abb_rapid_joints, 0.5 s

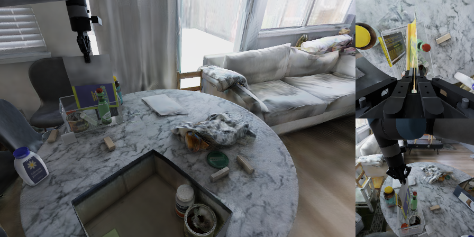R joints -163 -60 59 -76 -97 61, 590 286 304, -18 -19 -97, -66 -71 26, 3. Camera 136 -506 562, 68 47 -57, 57 -82 1
MoveAbsJ [-163.1,-59.6,58.5,-75.7,-97.4,60.9], vmax, fine, tool0;
g_MoveTo 2.7;

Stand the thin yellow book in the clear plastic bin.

MoveAbsJ [-163.6,-60.7,64.5,-80.6,-97.5,60.8], vmax, fine, tool0;
g_MoveTo 0.1;
